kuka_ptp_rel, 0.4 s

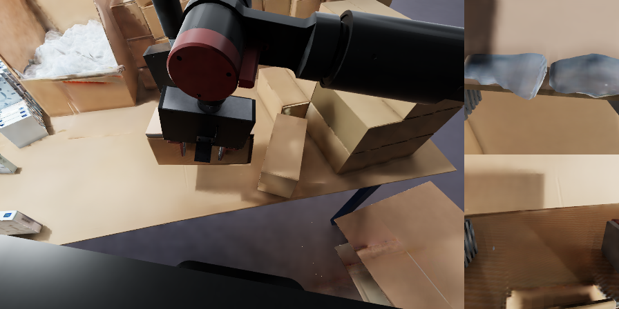R joints 21 118 5 -62 -81 -83 83, 379 114 177, 16 20 -97, -16 97 18, 70. L joints -56 96 76 -74 -9 -72 -21, 493 139 184, -5 -19 -98, -16 97 -18, 69. Torso joints 430. Base. Head 10 52. Camera 105 9 539, 61 9 -79, 16 -99 1

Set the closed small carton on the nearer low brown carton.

R: PTP_REL {A1 -0.05, A2 0.06, A3 0.00, A4 0.16, A5 0.01, A6 -0.03, A7 -0.03}
R: GRIP(69.6)
L: PTP_REL {A1 -0.01, A2 0.02, A3 0.01, A4 -0.05, A5 0.01, A6 0.08, A7 0.07}
L: GRIP(70.0)
SET_base({forward 5.4, left -18.8, turn_left 0.34})
